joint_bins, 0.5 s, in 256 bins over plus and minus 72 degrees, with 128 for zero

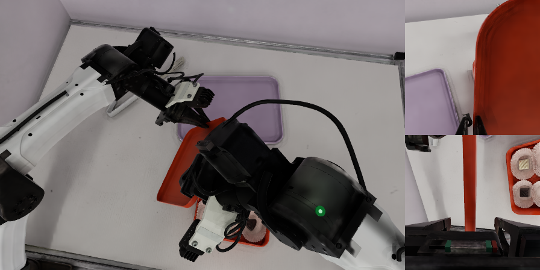R joints 58 110 121 -70 -11 -105, 221 11 273, 10 53 -85, -21 -82 -53, 60. L joints -30 130 122 -58 57 62, 374 27 202, -22 -83 -51, -97 25 0, 2. Camera 131 -14 758, 36 7 -93, 15 -99 -1

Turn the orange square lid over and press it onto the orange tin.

128 131 136 122 128 128 0 128 128 128 128 127 128 0
